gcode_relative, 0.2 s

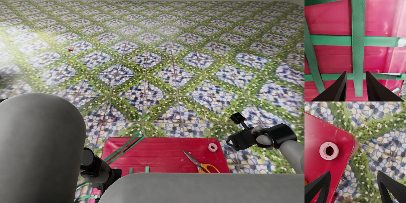R 425 -317 103, 40 17 -90, 41 -91 1, 66. L 247 231 40, 0 0 -100, 0 100 0, 26. Base. Camera 63 60 733, 69 1 -72, 1 -100 0

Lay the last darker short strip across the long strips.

T1 G91 G1 X0.0 Y0.0 Z0.0 A0.0 B0.0 C0.0 S65.7
T2 G91 G1 X0.6 Y1.4 Z2.0 A0.1 B0.6 C-0.2 S66.7
